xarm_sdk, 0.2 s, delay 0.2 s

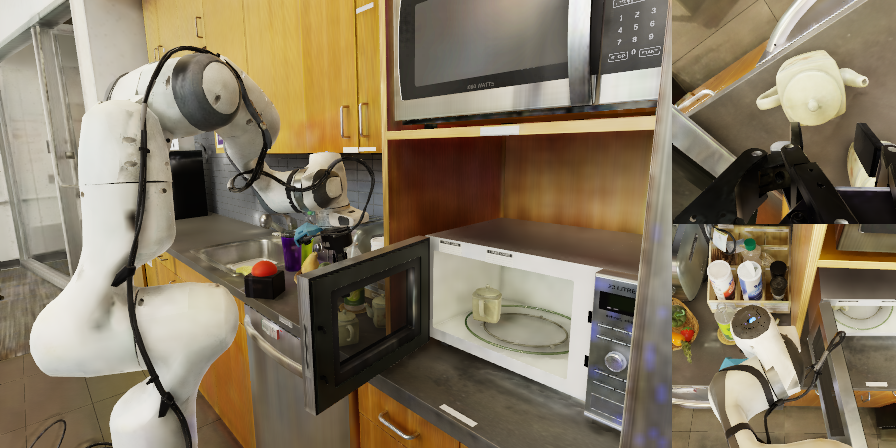R 547 100 137, 5 -10 -99, 72 69 -3, 43. Camera -231 -559 504, 74 65 -19, 65 -76 -4
arm.set_servo_cartesian([547.3, 100.1, 137.1, -178.3, 6.4, 133.7])
arm.set_gripper_position(421)

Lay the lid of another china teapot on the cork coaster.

arm.set_servo_cartesian([537.1, 102.5, 135.0, -179.8, 2.8, 136.2])
arm.set_gripper_position(429)
